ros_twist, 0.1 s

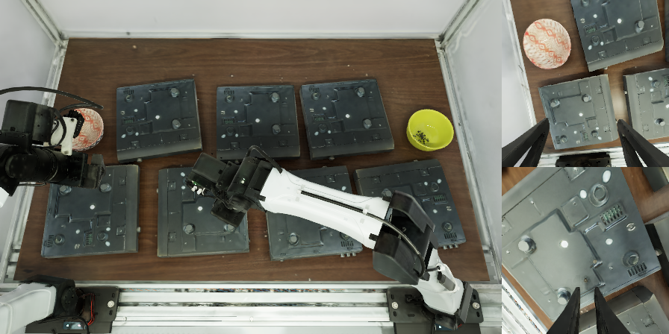R 212 55 68, 9 20 -97, 90 -44 0, 16. L 265 362 162, 32 -4 -95, -13 -99 0, 88. Camera -1 6 861, 36 0 -93, 0 -100 0

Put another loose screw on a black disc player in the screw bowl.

right_twist: {linear: {x: 0.000, y: 0.000, z: 0.000}, angular: {x: 0.00, y: 0.00, z: 0.00}}
right_gripper: {position: 0.018}
left_twist: {linear: {x: 0.000, y: 0.000, z: 0.000}, angular: {x: 0.00, y: 0.00, z: 0.00}}
left_gripper: {position: 0.088}
